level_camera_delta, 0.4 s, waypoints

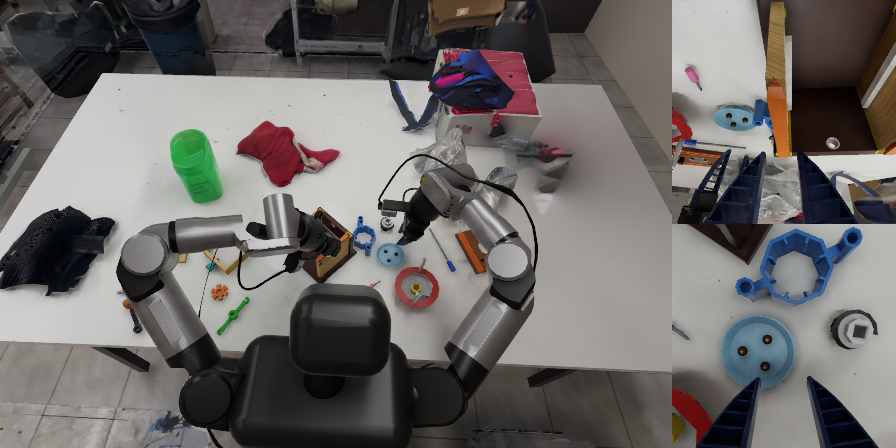R 195 971 595, -27 96 5, 21 1 98, 40. L -9 901 539, 39 85 37, -70 1 72, 26. Camera 1051, 0 83 55, 100 0 0

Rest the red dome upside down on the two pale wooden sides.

R527499475500450500501 L500500500500500500501
